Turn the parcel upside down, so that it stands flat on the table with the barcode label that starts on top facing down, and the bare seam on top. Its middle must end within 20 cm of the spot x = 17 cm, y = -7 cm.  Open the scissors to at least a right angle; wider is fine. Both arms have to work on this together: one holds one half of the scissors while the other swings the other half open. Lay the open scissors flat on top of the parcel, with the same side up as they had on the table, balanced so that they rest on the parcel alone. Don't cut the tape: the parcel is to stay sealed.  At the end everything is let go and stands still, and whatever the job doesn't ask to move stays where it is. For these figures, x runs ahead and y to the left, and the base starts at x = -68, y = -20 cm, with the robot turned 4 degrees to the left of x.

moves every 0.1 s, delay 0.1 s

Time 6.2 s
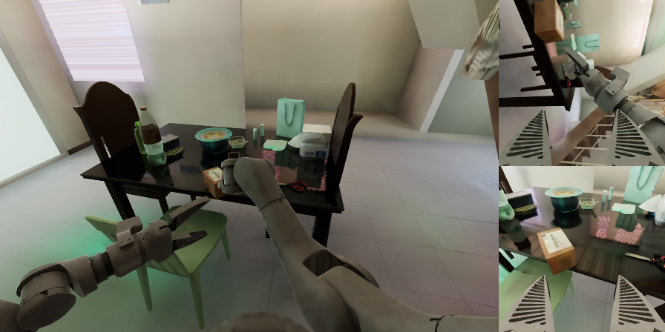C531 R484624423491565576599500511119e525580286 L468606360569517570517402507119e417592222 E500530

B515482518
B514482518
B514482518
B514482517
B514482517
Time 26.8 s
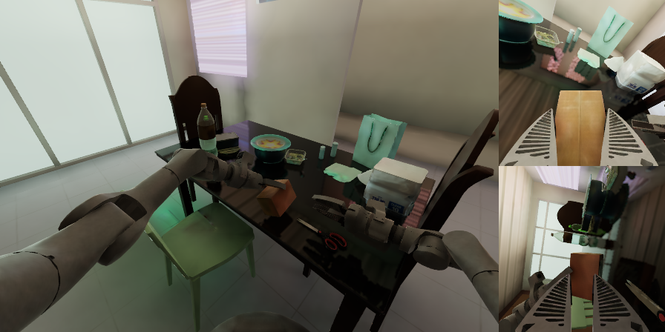C531 R560630394427510568519598507037e596597268 L527631418571558540568458440091e431561310 E500530

R503499500 L499494510511509515500
R502500498501499498495 L498493511511508515500
R502501498501498498500 L499494509510509515500
R502501498501498497495 L501498508510508514500
R503498500501499497500 L500503509509507513500e511492505
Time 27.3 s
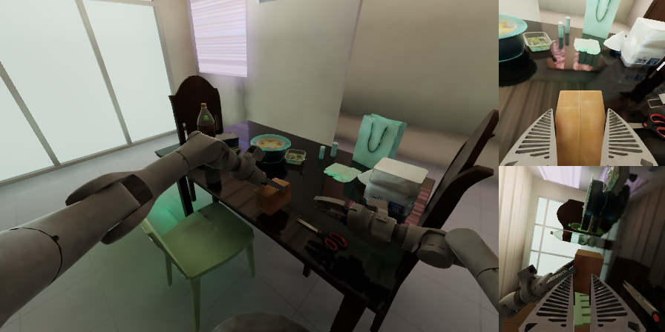C531 R562630393426511567522597508027e598596268 L526632420560569539564487425091e435552315 E500530

R502498500 L500506506506504508500
L501506503503502502500
L498507503
L497508503501500501500
Re505498498 L497507503
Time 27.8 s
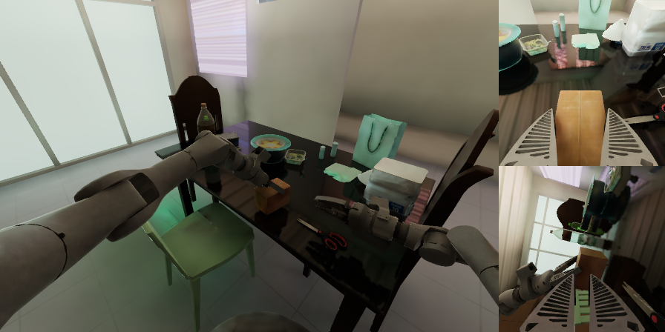C531 R562630393426512566524597509024e599596268 L527634421557572541561498421091e438552316 E500530

Re506497498 L498506502501500502500
R502500500 L497506502
R501501499500500499500 L497506502
L497505503
L497503503
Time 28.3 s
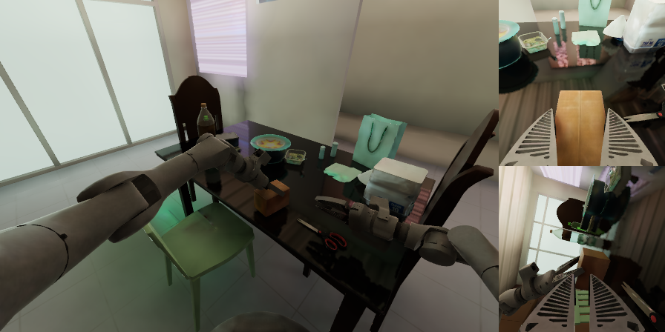C531 R562630393426512566525596510024e600595267 L527637421556572541561499420091e439552316 E500530

L498501503
L498501502
L497501502
L498500502
L499500502
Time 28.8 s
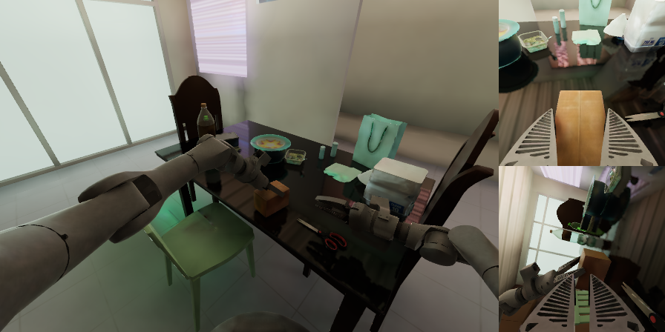C531 R563629393426513566525596510024e600595267 L527637422555572541561499420091e439552316 E500530

hold
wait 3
L500501500
L500502500
L500504500
L500506499
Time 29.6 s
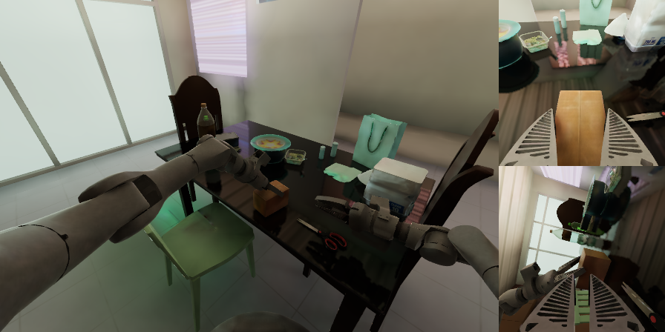C531 R563629393426513566525596510024e601595267 L526638422555572542561500421091e439552316 E500530

L500505499
L500506499
L500506499
L501505498
L501506498
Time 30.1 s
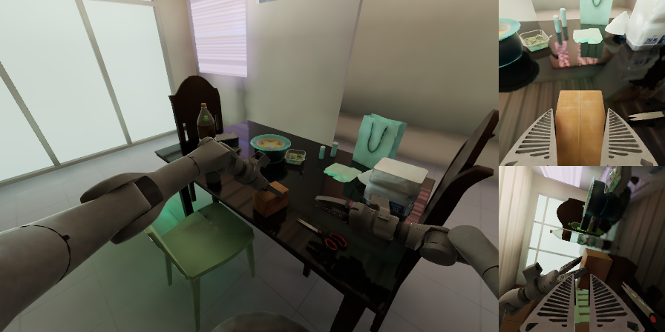C531 R563629393426513566525596510024e601595267 L526639423555572542561500421091e440553316 E500530

L500507499
L500506499
L500500500
L500500500
hold
